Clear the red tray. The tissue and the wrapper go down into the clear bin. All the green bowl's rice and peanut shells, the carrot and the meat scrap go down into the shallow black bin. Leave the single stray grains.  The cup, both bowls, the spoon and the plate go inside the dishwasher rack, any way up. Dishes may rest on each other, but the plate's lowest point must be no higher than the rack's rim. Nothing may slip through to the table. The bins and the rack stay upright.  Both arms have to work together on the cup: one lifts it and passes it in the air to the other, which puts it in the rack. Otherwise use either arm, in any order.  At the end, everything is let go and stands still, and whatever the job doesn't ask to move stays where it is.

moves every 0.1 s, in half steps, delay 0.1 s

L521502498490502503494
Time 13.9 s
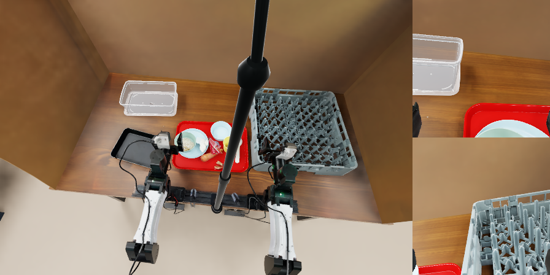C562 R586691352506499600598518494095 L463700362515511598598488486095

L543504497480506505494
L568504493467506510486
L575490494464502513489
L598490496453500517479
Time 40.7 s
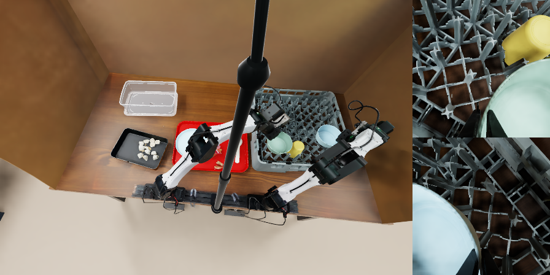C562 R671708357514590540573517434004 L591707368560579514544482412007

L499496503
L499496503
L499496503
L499496503
L499496503
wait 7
R500512500 L500514500
R499526498 L499532498
R496536497 L497550495
R496538497 L490562489
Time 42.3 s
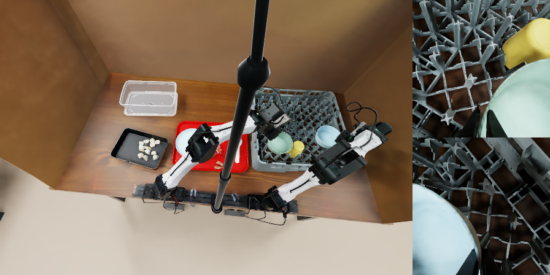C562 R671711357515590541574517434004 L591710368561578514544482412007

R499524498 L491538491
R498514496 L493518490
R499506498 L494508492
R500504500 L494508492
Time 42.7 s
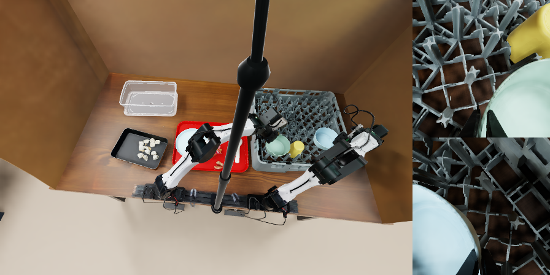C562 R671715357515590540573517434004 L591715368561578514544482412007

R500504500500500500529 L494506492499500503526
R500502500500500500529 L492506493499500503526
R498504501498500501518 L495504494499500503519
L498496496
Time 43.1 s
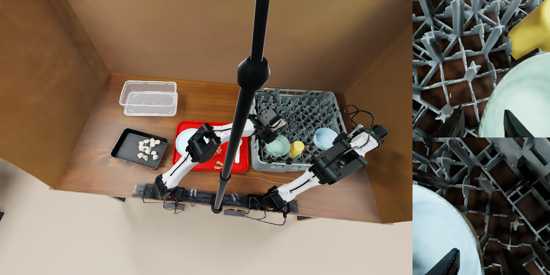C562 R671715357515590541573517434032 L590717367560579513544482412031

R500488500502500499500 L504468498504500494500
R501476502503500496500 L504446500504500489500
R504448503507500492500 L489418501506496486500
R504418504509500487500 L476394501506492486500
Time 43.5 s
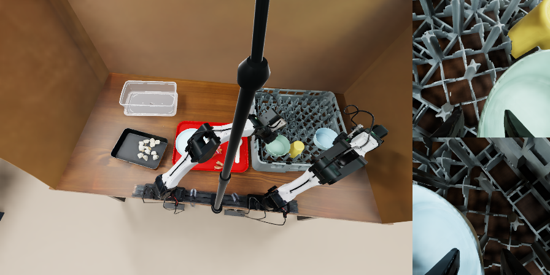C562 R671715357515590541573517434032 L590716367560579514544482412032

R508410507513500485500 L429410497500480496513
R513410509512500483500 L388440495494468505513
R511436508510500488500 L347476497486454518517
R510458506505500493500 L329492506485446523512
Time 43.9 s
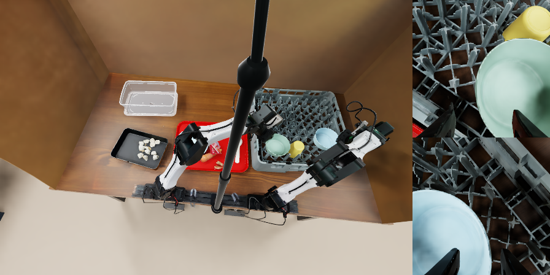C562 R671706357520588544574516435032 L578703364560578518550481416047

R507470505504500496500 L322502510484442526506
R507472505504500496500 L321504508486442525500
R507472505504500496500 L323516507486442525500
R507472505504500496500 L324528504486442525500
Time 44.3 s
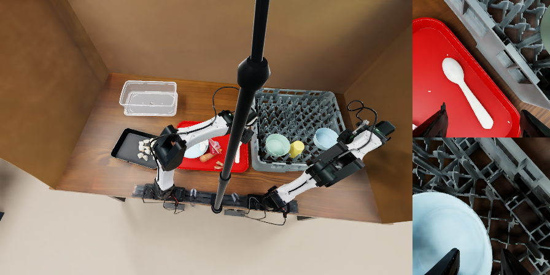C562 R671705357520587544574515435032 L551703362543588522570483431055

R507476505504500496500 L327542503486444525500
R504484503 L328552500486446525500
R500492500 L336558498486448525500
R500494500 L343560497486450525500
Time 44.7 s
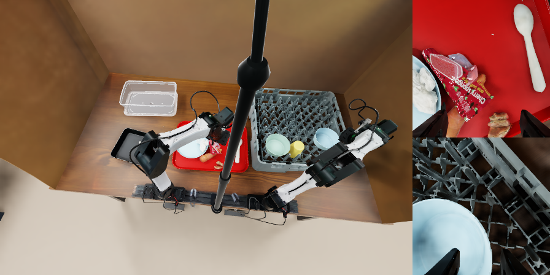C562 R672702357522586546575515435032 L519710360521595522590490457055

R500496500 L377548498490460521500
L406534499493470517500
L448516503498482510500
L471506505499490507500
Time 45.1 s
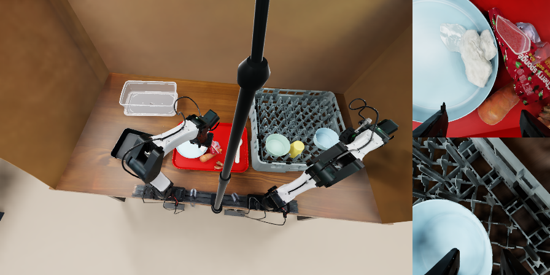C562 R672701357522586546575515435032 L500718359507598519597497475055

L487502504500494504500
L488502504499494503500
L488502504499494503500
L488502504499494503500
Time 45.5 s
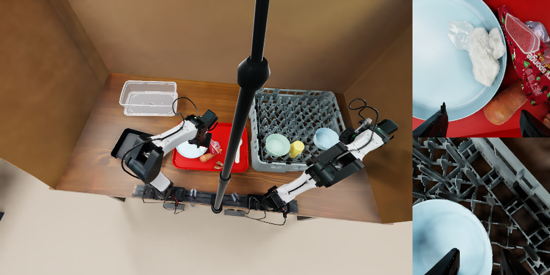C562 R672701357522586546575515435032 L498718359506598519597498477055

L492502502
L495500503
hold
hold
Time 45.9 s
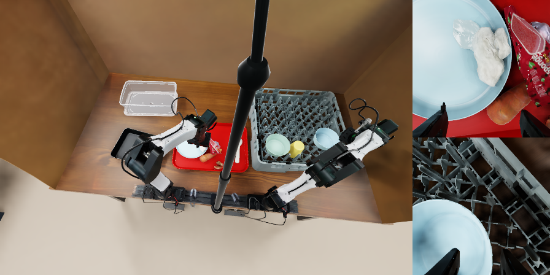C562 R672701357522586546575515435032 L497718359505598518598499479055

hold
hold
L499518503
L498536505
L496570506
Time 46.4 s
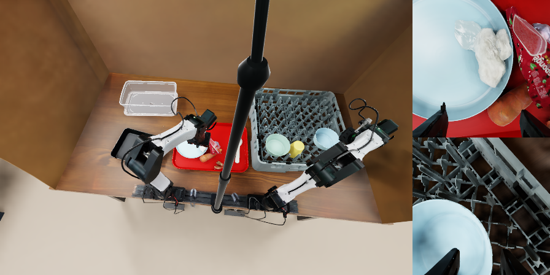C562 R672701357522586546575515435032 L497718359505598519598499479055

L494596505
R483500511498494501500 L496604504494504505500
R468500520498490501500 L496598504494504505500
R428498544496476502500 L501582506496506504500
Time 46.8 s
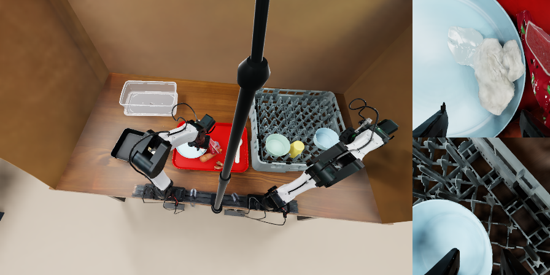C562 R672701357522586546575515436032 L497732362506598521598498482055

R390500566494464505500 L499570503496506504500
R358506583490454507500 L499546498496506504500
R347514584489450510500 L497526495497506504500
R347518582489448510500 L498514496
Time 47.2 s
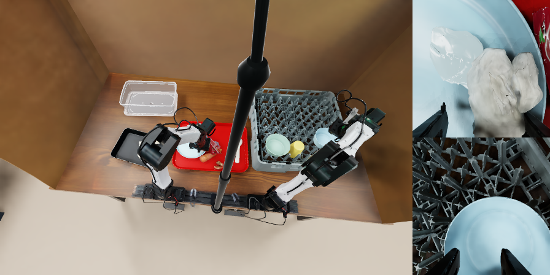C562 R656697369513587548585515450032 L498741364505598520598499481055

R348516581488448508500 L498512496
R350510581490448507500 L498512496
R353504586492448506500 L498512496
R350512576492448506500 L497510495496504502460
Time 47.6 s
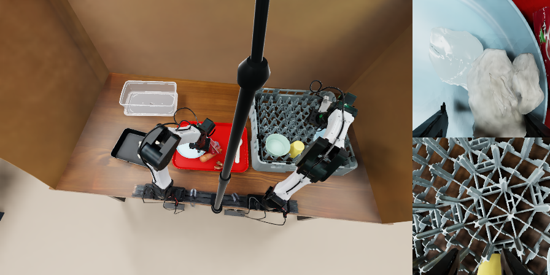C562 R630696382497589546595517475032 L498741364505598520598499481055

R346528567487446506500 L500508496496502502460
R338542546484446508500 L501504497498502501465
R336544534485446505500 L502502499499500498477
R333546513485446505500 L502502499499500498477
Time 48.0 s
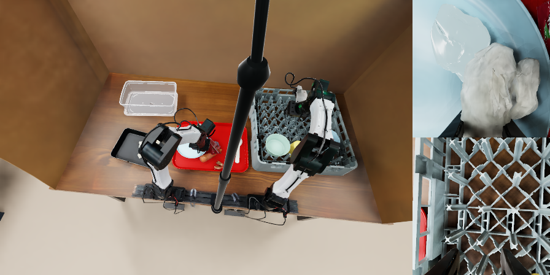C562 R604696392482590540598518502032 L497742363504598519598500479024

R333548500484446503500 L501500497499500498477
R333554487484446503500 L503482501503500496490
R333562478481448503500 L504462504506500495490
R331572470479448502500 L505424506510500493490
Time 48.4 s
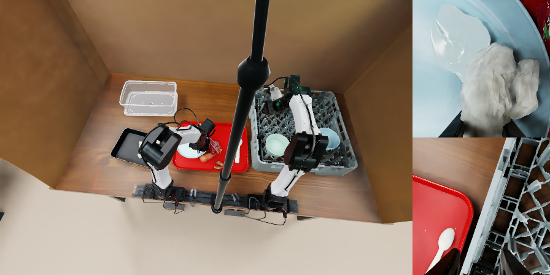C562 R577697394471590532594519530032 L497742363504598519598500479024

R331578465476448501500 L508386512513500489490
R334586466474450502500 L500376545518498487490
R338586470474452502500 L488384571521496488490
R342586482477456503500 L455402594518494491490
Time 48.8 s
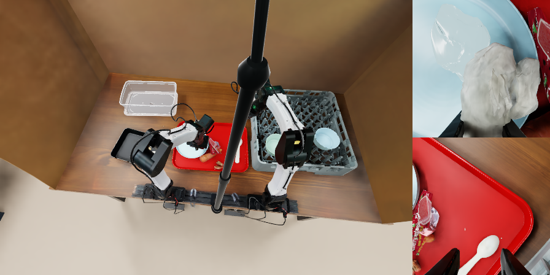C562 R549704390464592516582523553032 L494730364504598521598500481024

R341584489479458503500 L432410607516494492490
R351590491478462504500 L420410622517496494490
R361594493476466505500 L415416622515500495490
R394584492479476503500 L414430620512502496490
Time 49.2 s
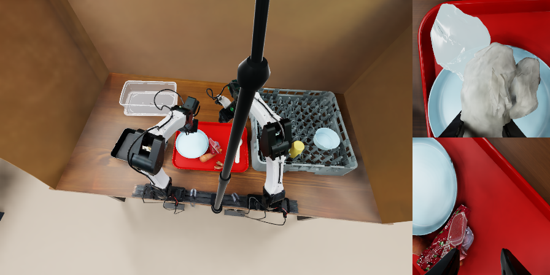C562 R523714390460592500568529567032 L480718381503596528599500490024

R420572492483482502500 L414434620512502496490
R454550489487488502500 L412442624514500497490
R475538490491492500500 L410448625516500497490
R488534488490494498500 L407462624514500497490
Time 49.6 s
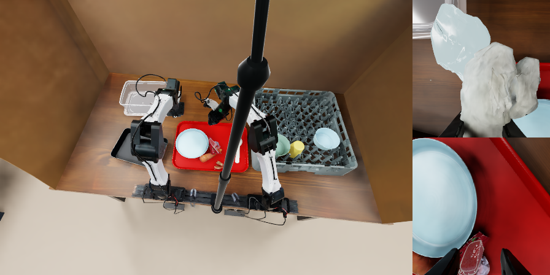C562 R512720390458591493562534571032 L463711401501595532600501496024

R488534490492494497500 L407472624514498497490
R490536489492494497500 L408482626514498497490
R491540487490494498500 L408486626514498497490
R491536487492496497500 L410488620514498497490
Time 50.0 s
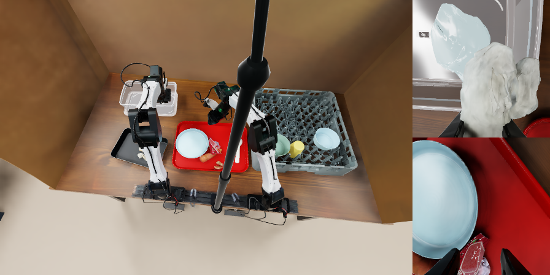C562 R511721390458590492562535571032 L444710422498593537600501501024

R493522490495496498500 L414488616514496497490
R496508493 L438484591512498496490
R500504496 L458482570512500496490
L485478541512502496490
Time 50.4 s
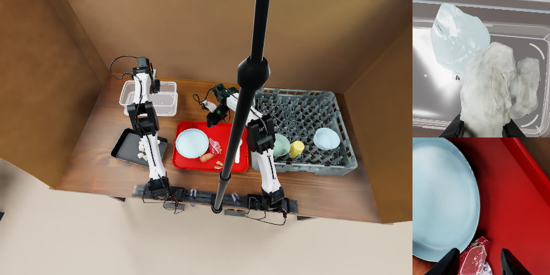C562 R510724389459590489560536571032 L430712437496592539600502506024

L499474525510504497490
L507474514507504496490
L508476512507504496490
L507482510507502496490
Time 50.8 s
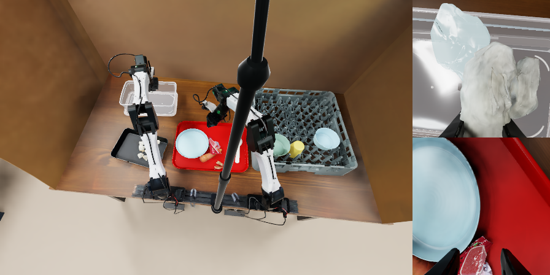C562 R510724389459590489560536571032 L427712441496591541600502505024

L508484507505502497490
L505486506
L504486507
L503488505
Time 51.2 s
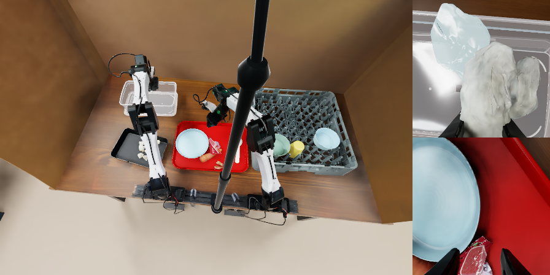C562 R510724389459590489560536571032 L428711442498591542600500505024

L502490504
hold
hold
hold
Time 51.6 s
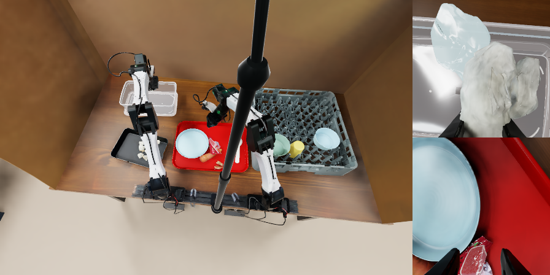C562 R510724389459590489560536571032 L428710442498590543600500504024

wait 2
R493512495500506500500 L516506501
R488524488500510500500 L530512503
R477540485500514500500 L536536500
R466538485503518501500 L544554494
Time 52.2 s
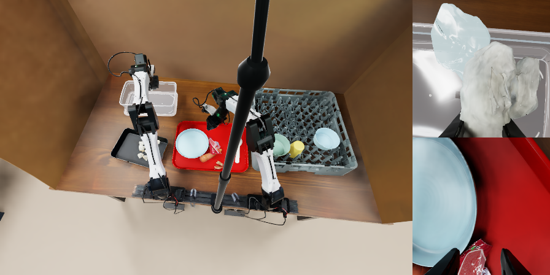C562 R510730387460591487562537569032 L429711444498589545600500504024

R462536492505514502500 L531568487
R465534497504512500500 L515566486
R471526505504508500500 L503566483
R478530506504508498500 L501570479
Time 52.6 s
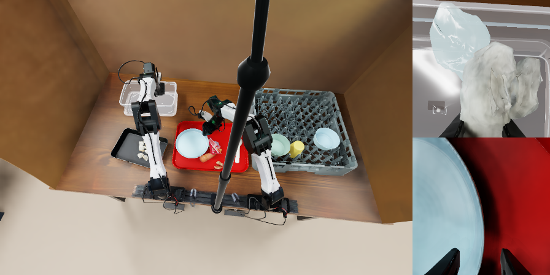C562 R504739384458590489564538567032 L434725445500589545600499502024

R489528505501506497500 L501568479
R496524502500506496500 L502554481
R500514504 L502534486
R499508507 L501524484496496500490
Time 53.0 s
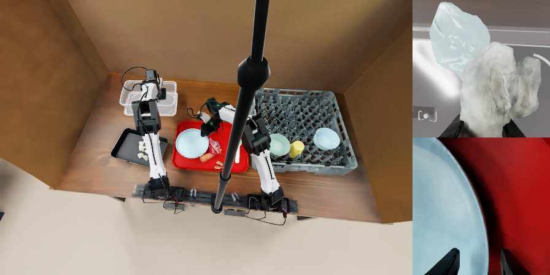C562 R502742384457590490565538566032 L434734444500589546600499502024

R499506507 L499518485496496500530
R498504510 L501518484494496501530
R501504506504502498468 L502516486496496500523
R500502504502502499468 L502516486496496500500
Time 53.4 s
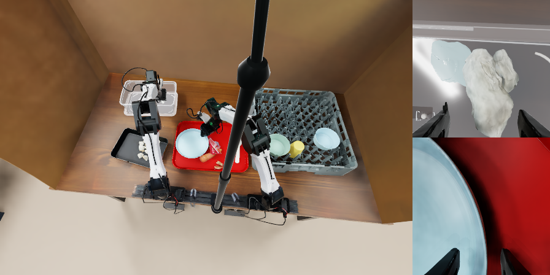C562 R502742385458590491566537565021 L435735444500589545600499502052

R501502502501500497490 L499490494498496501500
L496460502503498501500
L496406506
L496350515508500503500
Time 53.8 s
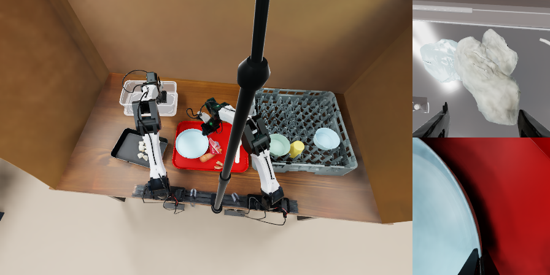C562 R502743385458590492567537565003 L435737441500591541600498504052

R501480502503498501498 L501316520513500505500
R501458502504500503498 L504312513515498504500
R500418504506500504498 L532358480511496504511
R499376507509500505498 L562398454508494503511
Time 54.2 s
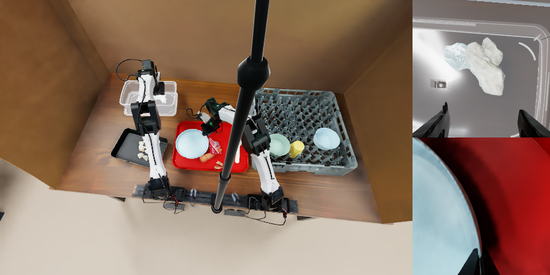C562 R502743384459591491567537564003 L435717440500592539600498505055

R521360525513504509498 L599438416499494503519
R538354546519506515498 L616462396496490500514
R585366563519512515498 L619476383494488501512
R627384576515518513498 L613480382494484501506
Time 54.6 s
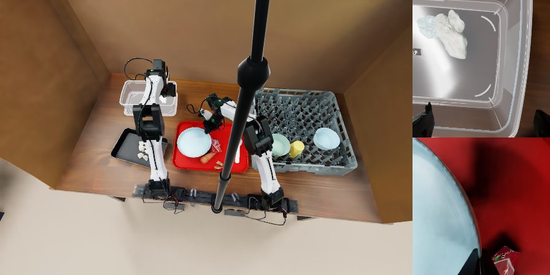C562 R507732384462592489569536562003 L452710426500593536600498505077

R648396579515520513498 L610484383494482501500
R650398578515518513498 L609488386496480500500
R644394571518516514498 L606498385496480500500
R643394572520516513498 L605504383496480500500
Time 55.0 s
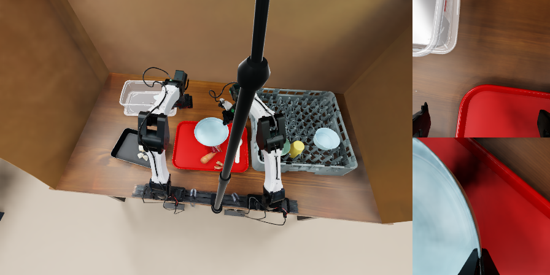C562 R530726393462592492577536552003 L471709408499595530600498507081

R648406561517520512498 L605510383496480500500
R651422553516522510498 L604514384494478501500
R655446533512528510498 L604516384494478501500
R659460520509534509498 L604518384496478500500
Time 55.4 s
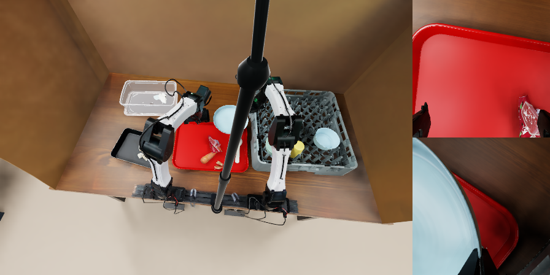C562 R557714402461592502584534542003 L492713388499597525599499510081

R661466501507540510498 L599516389497476499500
R660464490509546509498 L593514394497476499500
R658464476508550507498 L568510422498478501500
R656458468510552506498 L546510444499480503500
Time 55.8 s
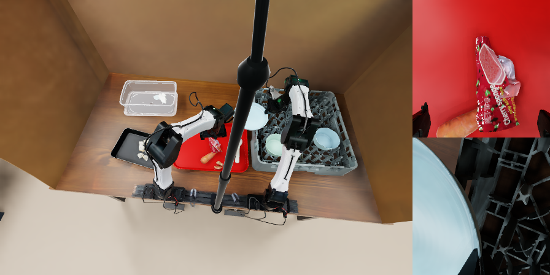C562 R590715402463592510592535518003 L514717366499598520599498515081

R658444467515556504498 L521510474500484504500
R660442468517558503498 L504506496502488504500
R643446470514552502498 L498500505502492504500
R623452473513546503498 L496500504503496505500
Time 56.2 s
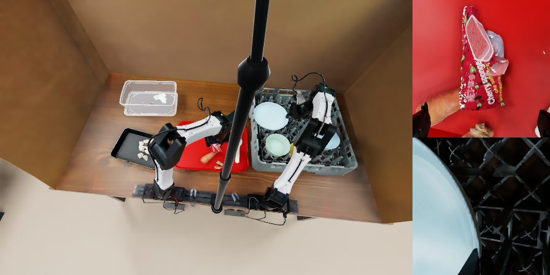C562 R618714396468592521593535490003 L518718360498598518598498521081

R580466490514532502498 L498500505
R548480503513520500498 L498500505
R520482508512510501498 L500498504
R505482502508506503498 L503496505
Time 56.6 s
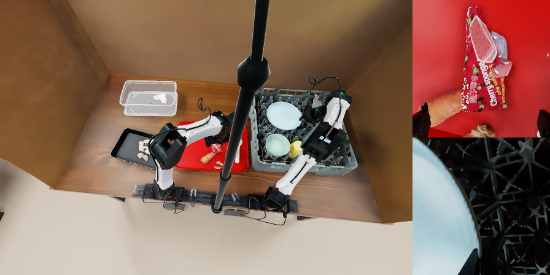C562 R632714393473592528591534476003 L518718360496598519597500523081

R502482499509504505498 L502496504
R500482500509504505498
R500478500508504503498
R499474503508504503498
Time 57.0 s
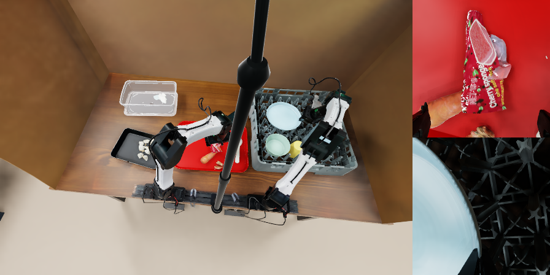C562 R632715393473592528591534475003 L518718361496598520597500523081

R499474503508502503498
R499474503508502503498
R501476502507502501498
R501480502506500499498
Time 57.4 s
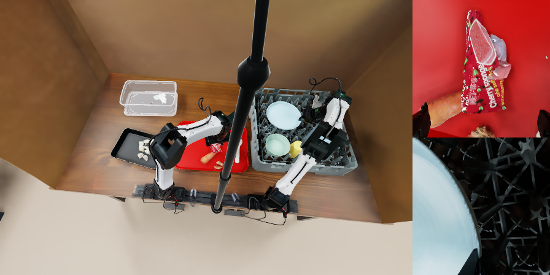C562 R632714394472591530590536475003 L518718361496598520597500523081

R500486500
R500496500
hold
R502504499
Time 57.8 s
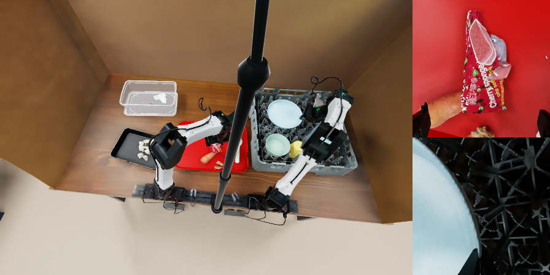C562 R632711394472590532590537475003 L518718361496598520597500523081

R502504499
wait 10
R499520498 L499518507
R498538496 L495538513499502498500
R496548491 L489570523498506501500
R495544489 L476598523496508504500
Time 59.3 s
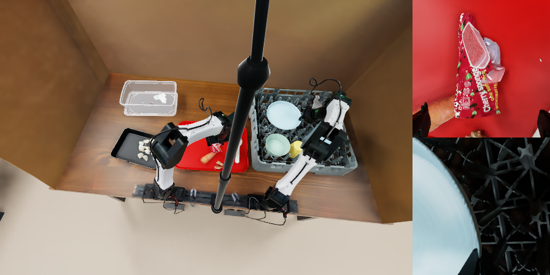C562 R632716394472590532590537476003 L520720363498598522597497522081

R496522493 L471610519492506506500
R497502495 L475606512492504506500
R498500496 L483588506493504504500
R498500496 L483576502493502504500
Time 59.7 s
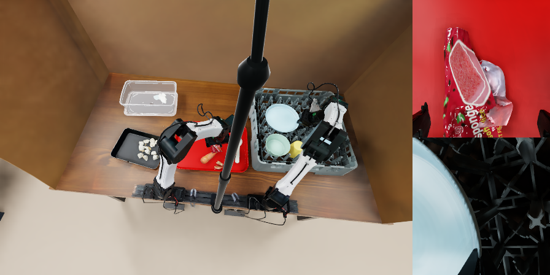C562 R632720393471590532590537475003 L519736368497598522598498520081

R498500496499500498524 L483550497495502503500
R498500496499500498524 L481530494495502503500
R499498498499500498515 L483516493
R501494502 L485512496
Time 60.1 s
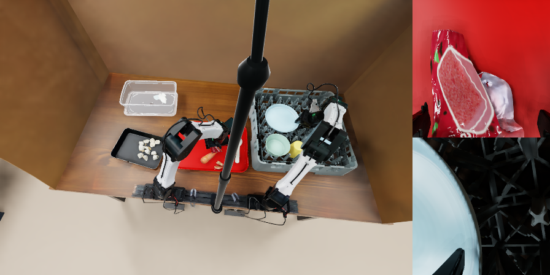C562 R631721393471590532589538475025 L518742368497598521598499519081

R506476499 L485512496
R509458496 L484514495
R508426494 L488510495496498500460
R513400494504500494500 L496506496497500499460
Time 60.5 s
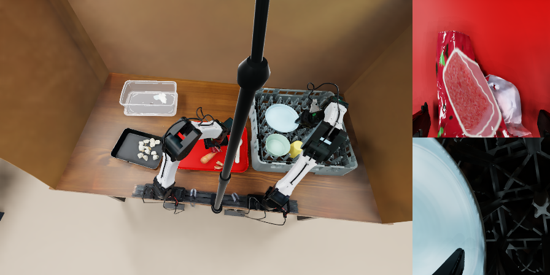C562 R631719391470591530589538475025 L517743368496598520598500519072

R481400485504498485507 L499502498497500499460
R449412474501496479507 L499502498498500501460
R404434454493496477507 L499500498500500500460
R369456446486494476505 L501500497500500500460
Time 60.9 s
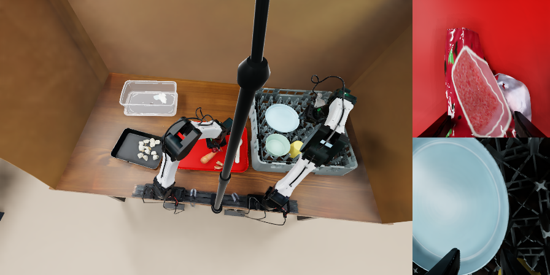C562 R627703387476592531592532477032 L517743368496598520598500519042

R358480443483496475500 L503482501503500496460
R363492440482500473500 L504462503505500493460
R369506438481504471500 L504424504509500491460
R372516438481506471500 L506386508511500490490
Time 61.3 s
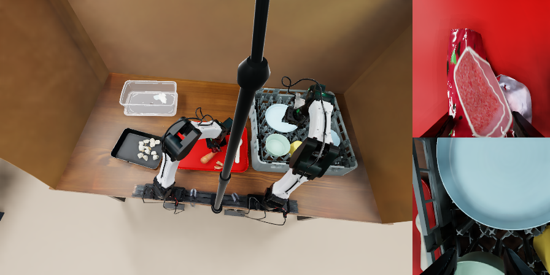C562 R600697378486596525597519484036 L516743368496598519598500519041

R377530440484510472500 L494374532515500490490
R380542441485512474500 L483378560519502488490
R385560443489514477500 L446392585522504491490
R389572447491516482500 L417398599522506496490
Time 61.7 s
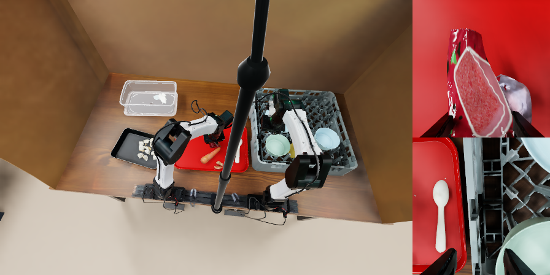C562 R575700367496598518599506490036 L512729371498598522598498520041

R400582451494518487500 L403398606524510499490
R406584455496520491500 L400394609525514501490
R433566464498520492500 L400394609525518501490
R454550474499518494500 L397396609525518501490
